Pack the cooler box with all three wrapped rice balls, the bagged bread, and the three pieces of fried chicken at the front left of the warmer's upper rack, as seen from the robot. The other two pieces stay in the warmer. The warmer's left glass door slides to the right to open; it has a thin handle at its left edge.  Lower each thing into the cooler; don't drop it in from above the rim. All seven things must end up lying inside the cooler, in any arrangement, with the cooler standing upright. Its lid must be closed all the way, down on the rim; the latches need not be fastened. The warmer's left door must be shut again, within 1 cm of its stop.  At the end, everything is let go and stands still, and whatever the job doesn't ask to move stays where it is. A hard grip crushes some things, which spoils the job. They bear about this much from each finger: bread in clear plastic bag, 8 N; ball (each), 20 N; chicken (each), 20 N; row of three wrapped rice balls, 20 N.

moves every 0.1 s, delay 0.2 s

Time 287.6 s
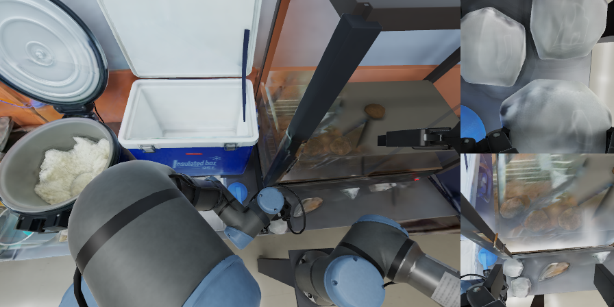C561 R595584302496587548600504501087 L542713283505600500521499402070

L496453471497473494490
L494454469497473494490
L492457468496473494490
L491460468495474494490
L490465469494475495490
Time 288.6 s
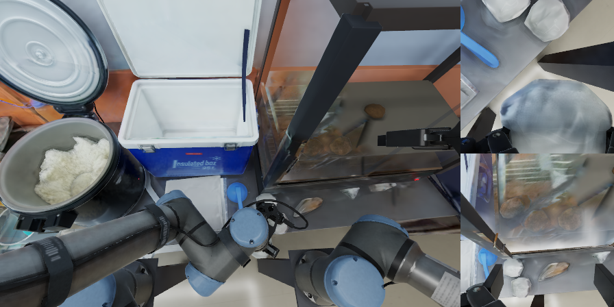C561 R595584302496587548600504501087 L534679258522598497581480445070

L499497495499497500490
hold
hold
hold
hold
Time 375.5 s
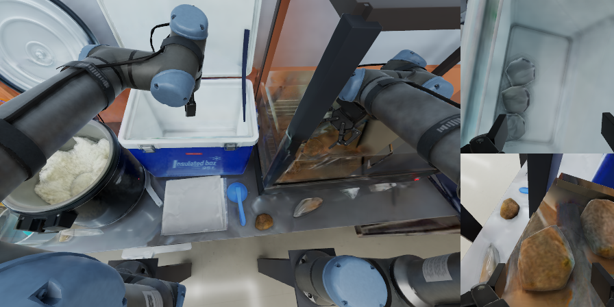C561 R591649341452583472449500586083 L473625365480595523478473594087

L500495498
hold
hold
hold
hold
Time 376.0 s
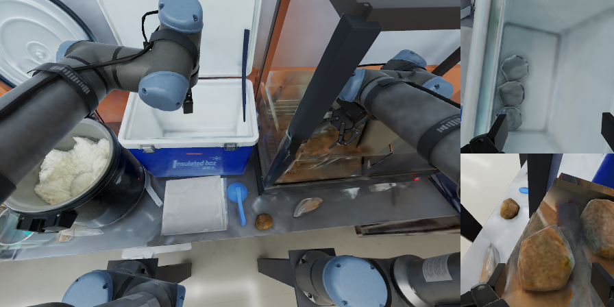C561 R591649341452583472449500586083 L473620363481595527480470593087

L513505492499502499500
L547519469495505494500
L591536431490509489500
L622550389485512485500
L585535416489509490500
L581537394486509490500
L578540367481509490500
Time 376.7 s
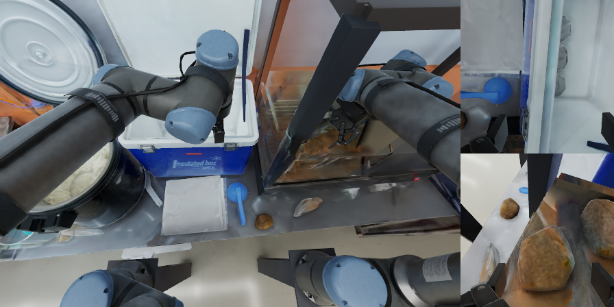C561 R591649341452583472449500586083 L508635331498599513489487599087

L568535379483509492500
L548529380483508494500
L533526378483507497500
L528524391485506497500
L512515419489504500500
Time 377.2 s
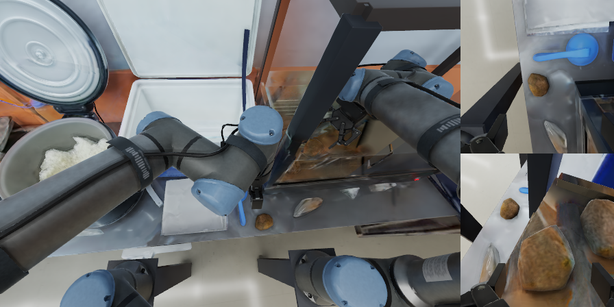C561 R591649341452583472449500586083 L533650278509599487502513599087

L504510448493503500500
L504508455494502500500
L501502489
hold
hold
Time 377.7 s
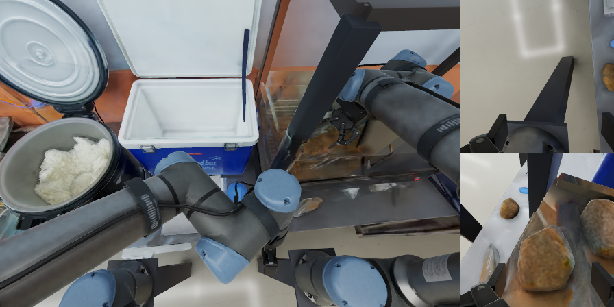C561 R591649341452583472449500586083 L536654254509596475506525597087

hold
L502504503
L508515512501498502500
L515533524503495503500
L522551535505492505500
L525566541507490505500
L526579543507489506500
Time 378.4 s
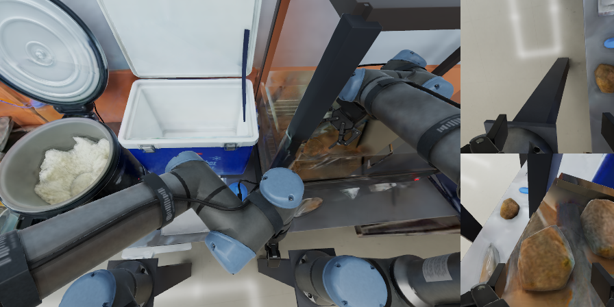C561 R591649341452583472449500586083 L541664261508597479500521598087

L523587543508488505500
L519592539508488505500
L512591532509488504500
L507585525508489504500
L502574518507490503500
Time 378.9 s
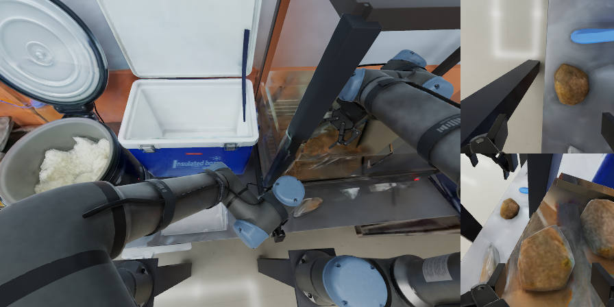C561 R591649341452583472449500586083 L551702279503600492480508598087

L499558512505492503500
L499537506504495501500
L499517502
L500505500
hold
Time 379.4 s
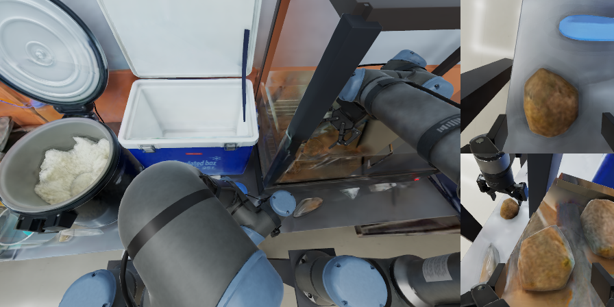C561 R591649341452583472449500586083 L551725285501600500470500595087

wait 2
L501507500500501501496
L502512501500502501500
L502511501
L501511501
L501512500
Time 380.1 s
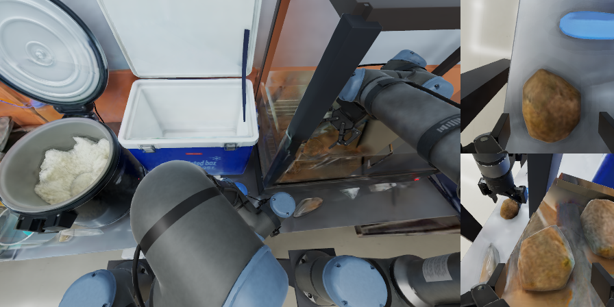C561 R591649341452583472449500586083 L551728285500600500471500596083

L501516500
L501515500
L500510500
L500508500
L500508500
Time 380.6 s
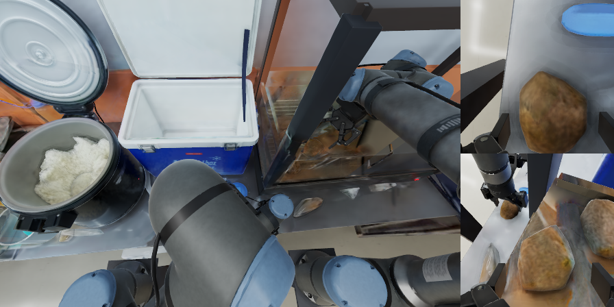C561 R591649341452583472449500586083 L551734285500600500471500596083

L500509500
L500507501
L501503501500500500473
L500501500500500500473
L500500500500500500475
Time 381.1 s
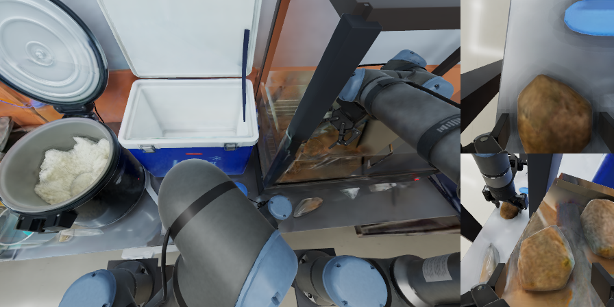C561 R591649341452583472449500586083 L551736285500600500471500596082

L500500500500500500492
L500499500500500500494
L501499501500500500494
L500499500500500500494
hold
hold
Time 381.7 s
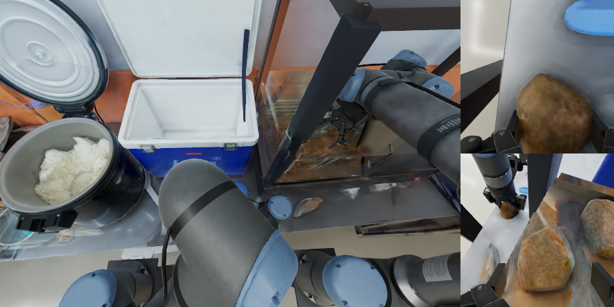C561 R591649341452583472449500586083 L551736285499600500471500596063

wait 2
L500497500
L500495500
L500490500
L500487500
L500484500
L500484500
L500483500
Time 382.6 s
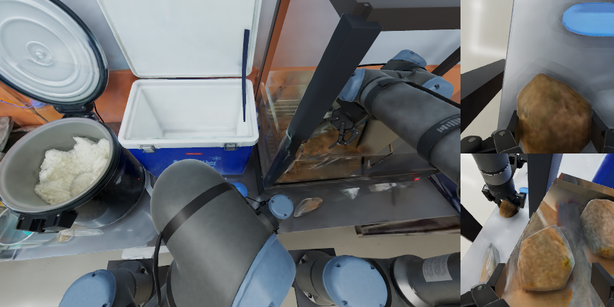C561 R591649341452583472449500586083 L551732285500600500471500596063

L500486500
L500492500
L500498500
hold
hold
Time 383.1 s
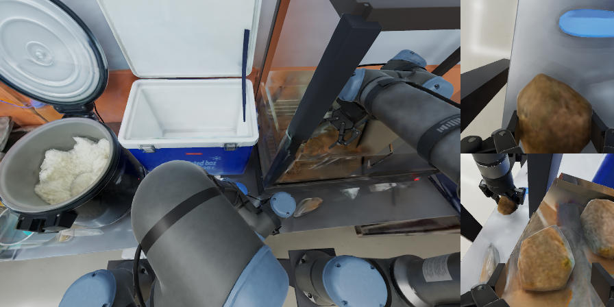C561 R591649341452583472449500586083 L552727285500600500471500596063

L498495500500502500490
L492480501501505502490
L483460501502510504490
L473441501503515506490
L464429498503519507490
L455422494503522509490
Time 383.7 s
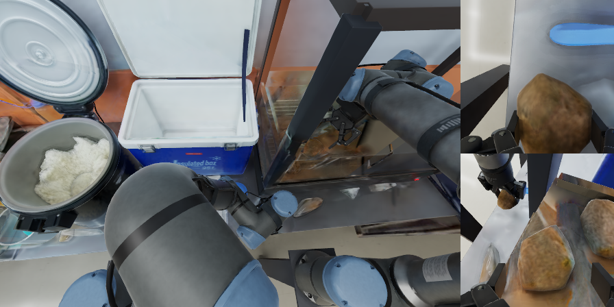C561 R591649341452583472449500586083 L546715285496600502482497598063

L449421490503523510490
L445426486503523510490
L445434484502521510490
L449446483501518509490
L459460486500514508490
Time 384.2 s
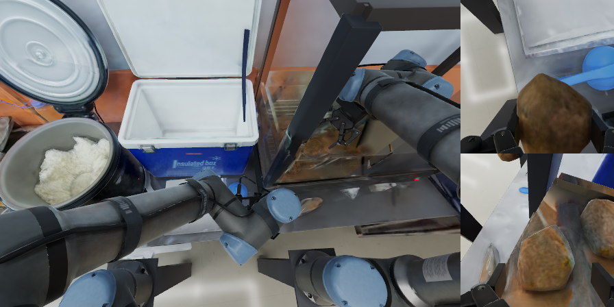C561 R591649341452583472449500586083 L524682280483598510517492598063

L474477490500509505490
L488490496500504502490
L497498499
hold
hold
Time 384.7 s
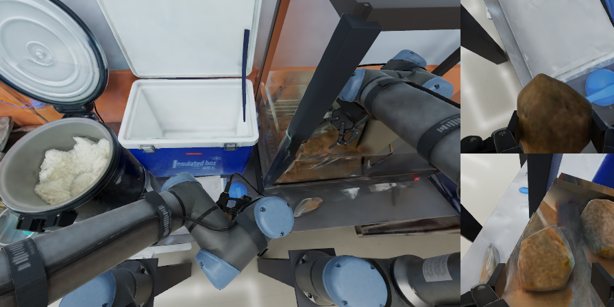C561 R591649341452583472449500586083 L513671277478597513530494595063

hold
L501495508499498500490
L502481529497493498490
L499459558495486496490
L491438585493480493490
L476421600493476492490
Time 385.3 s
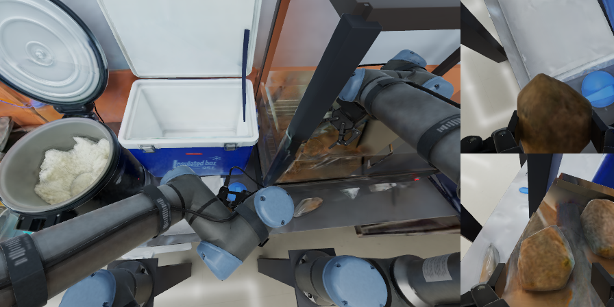C561 R591649341452583472449500586083 L513665285479597509523496597063

L459410603493474490490
L444407593494475490490
L438413576495477490490
L443429555497481492490
L460453532499488494490
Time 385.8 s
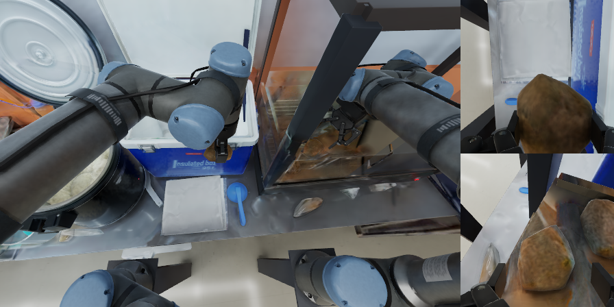C561 R591649341452583472449500586083 L495626328493599493486506599063

L481479513500495497490
L496495503
hold
hold
hold
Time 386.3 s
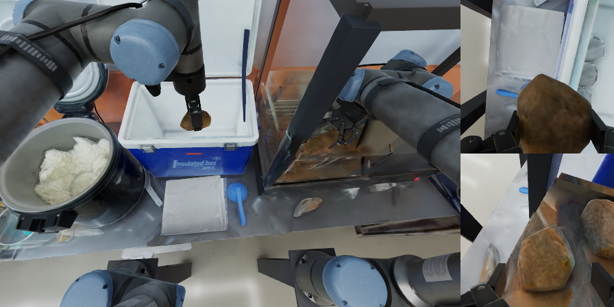C561 R591649341452583472449500586083 L485615336499600491476508597063

L502503505500498500490
L505515520500494500490
L510533540501489499490
L515553560501484499490
L518571572502479498490
L519588579502475498490
L520603579502472497490
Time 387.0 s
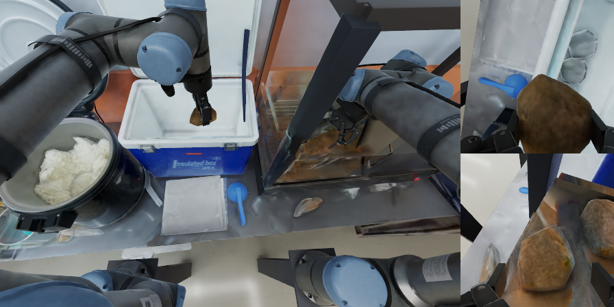C561 R591649341452583472449500586083 L491631355502600493459507591063

L519615575501471497490
L518623566501471496490
L515626554500472496490
L513622542500473496490
L510612529499476497490
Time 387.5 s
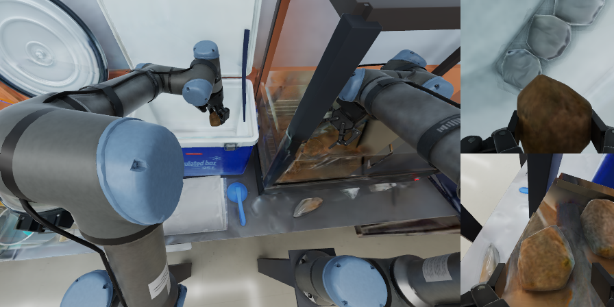C561 R591649341452583472449500586083 L500682386509600498424508565063

L507596518499480497490
L504574510499485497490
L502546505500490498490
L501521502500495499490
L500505500
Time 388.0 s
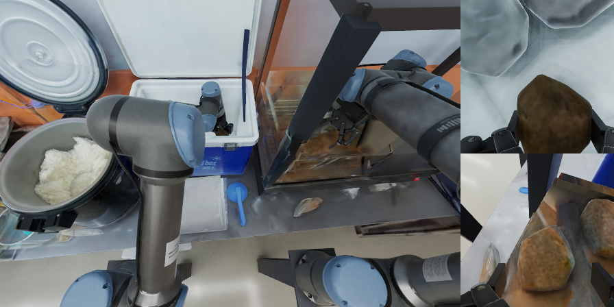C561 R591649341452583472449500586083 L503722395514599500409513540063

hold
hold
hold
L499501500500500500517
L500500500500500500517
L500500500500500500517
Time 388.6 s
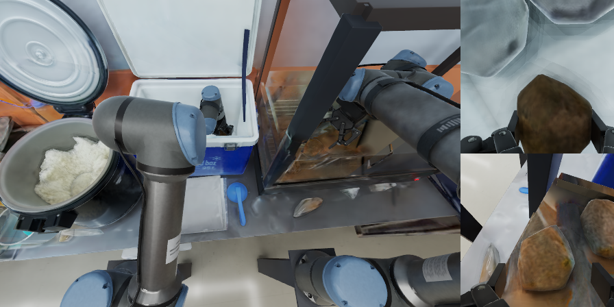C561 R591649341452583472449500586083 L503723395514599501409513538063

L500500500500500500505
hold
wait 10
R497504498500501500500
R494509495
R494510494
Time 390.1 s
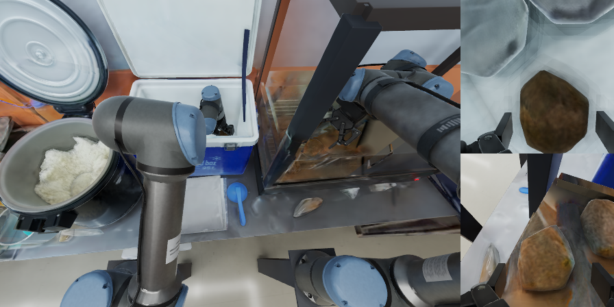C561 R591649341452583472449500586083 L503723395514599501409513538079

R494509495
R494510497
R492512496
R493511496
R495508497
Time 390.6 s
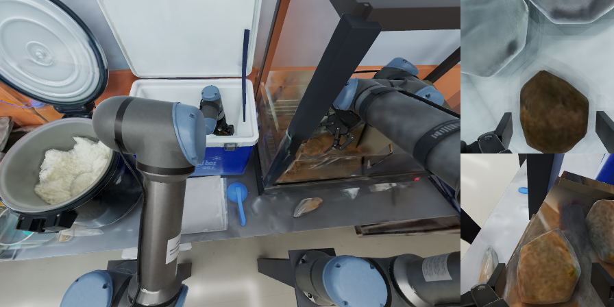C561 R588654339452583472450500586083 L503723395514599501409513538079

R496507498
R495507498
R495507497
R496505498
R499503499500501500477
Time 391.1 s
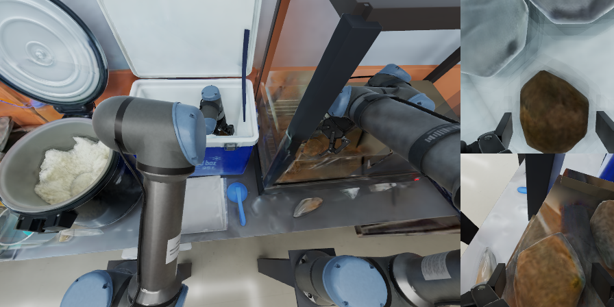C561 R586658338452583472449500586083 L503723395514599501409513538079

R499502499500501500477
R500501499500501500480
hold
hold
hold
